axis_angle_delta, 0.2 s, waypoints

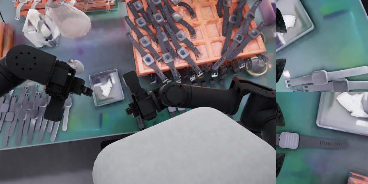R 291 19 53, 16 11 -98, 30 -95 -5, 48. L 376 236 126, 7 1 -100, 39 92 3, 46. Camera 150 30 886, 25 -3 -97, -14 -99 0

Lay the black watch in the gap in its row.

right position: 0.0 0.2 -0.1; rotation: -0.63 0.59 -0.50 1.7; gripper: 4.9
left position: 0.0 0.7 0.3; rotation: -0.92 -0.32 0.24 0.3; gripper: 4.6
